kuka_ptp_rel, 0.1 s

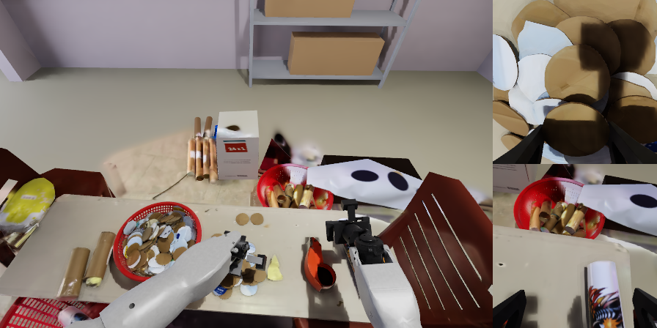R joints 7 -8 1 98 1 -41 1, 587 -271 140, 77 -5 -63, 4 -99 13, 89. L joints 21 31 -56 -90 -53 36 70, 486 100 46, 17 5 -98, -97 19 -15, 52. Torso joints -485. Base. Camera 158 60 880, 69 0 -73, 0 -100 1

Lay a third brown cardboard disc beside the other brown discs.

L: PTP_REL {A1 -0.12, A2 0.02, A3 0.32, A4 -0.01, A5 -0.87, A6 -0.03, A7 0.32}
L: GRIP(46.3)
